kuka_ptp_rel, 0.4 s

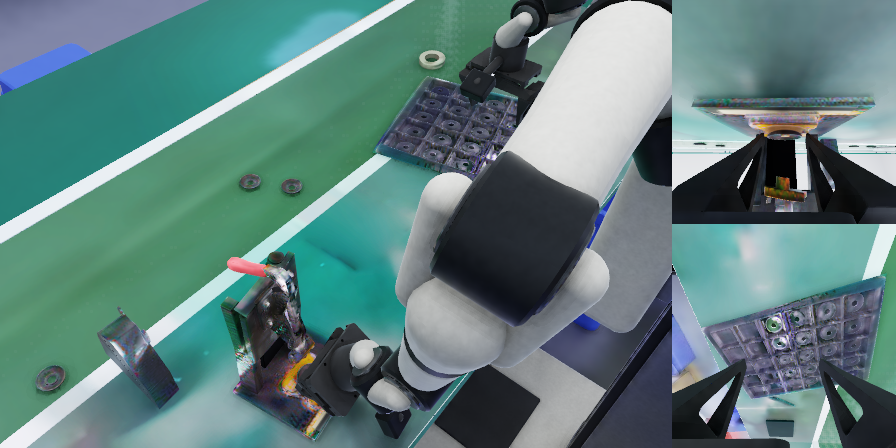R joints -55 73 -75 -140 -6 58 -59, 299 -185 145, -3 0 -100, 100 -2 -3, 89. L joints -53 86 -114 -107 -97 27 -19, 241 368 31, 61 9 -79, -14 99 1, 49. Camera -41 650 762, 44 -52 -73, -76 -65 0

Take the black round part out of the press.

L: PTP_REL {A1 -0.15, A2 -0.11, A3 -0.33, A4 -0.05, A5 0.01, A6 0.29, A7 -0.40}
L: GRIP(27.7)
